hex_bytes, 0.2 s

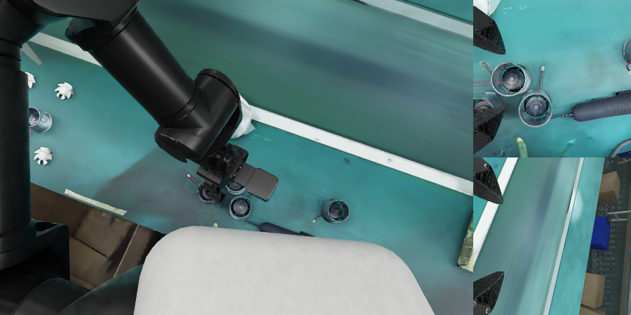R 531 626 36, -2 55 83, 100 -2 3, 92. L -10 817 91, 18 98 -11, -51 0 -86, 73. Camera 880, 0 98 18, 100 0 0

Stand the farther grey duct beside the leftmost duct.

80080080080080080000080780485680080080035C
